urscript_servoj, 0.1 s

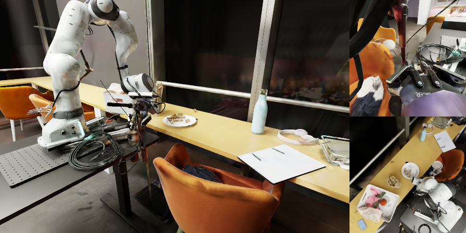R joints -3 26 -14 -141 -39 112 -14, 204 -235 93, -76 -45 -46, -50 86 -1, 28. Camera -306 -961 466, 70 62 -34, 66 -75 -1
servoj([-0.0599, 0.4489, -0.2385, -2.4588, -0.6862, 1.9556, -0.2478])
rq_move(175)

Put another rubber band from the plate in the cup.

servoj([-0.0619, 0.4393, -0.2370, -2.4633, -0.6800, 1.9519, -0.2503])
